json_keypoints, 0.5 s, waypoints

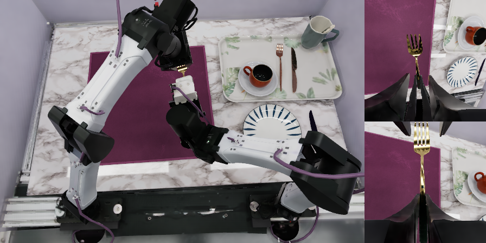R 324 -17 161, 96 6 -26, 12 -97 22, 11. L 389 5 245, 48 -19 -86, 9 -96 27, 35. Camera -22 3 839, 36 0 -93, -2 -100 -1
{"right": {"points": [208.6, -24.8, 191.7, 322.3, -2.1, 157.2, 326.2, -31.9, 164.0]}, "left": {"points": [332.3, 28.8, 347.5, 391.7, -20.9, 251.8, 387.0, 31.8, 237.2]}}

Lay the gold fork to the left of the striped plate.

{"right": {"points": [202.1, -30.2, 193.8, 317.2, -14.6, 162.0, 319.3, -34.0, 166.4]}, "left": {"points": [327.2, 17.7, 333.0, 386.1, -27.9, 234.9, 379.8, 25.5, 221.9]}}
